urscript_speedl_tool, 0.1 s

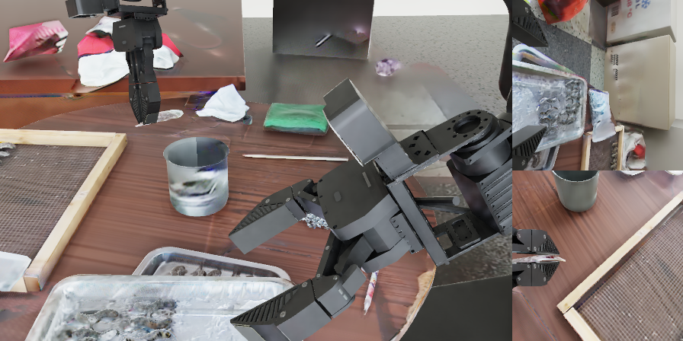R -202 406 908, 9 94 -32, -68 29 67, 10. L -30 335 364, -82 57 -4, -6 0 100, 108. Camera 487, 0 50 87, 100 0 0

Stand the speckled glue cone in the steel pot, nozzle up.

speedl(in_tool([0.073, -0.220, -0.039, 0.64, 0.43, -0.30]), a=5) # right
rq_move(255) # right
speedl(in_tool([0.000, 0.000, 0.000, 0.00, 0.00, 0.00]), a=5) # left
rq_move(0) # left
